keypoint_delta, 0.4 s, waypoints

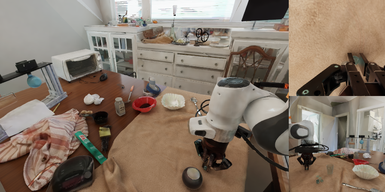R 219 507 308, -2 100 -5, 53 -3 -85, 16. Camera 529, -2 52 85, 100 3 0

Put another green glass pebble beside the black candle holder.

R500499501493499510505499491
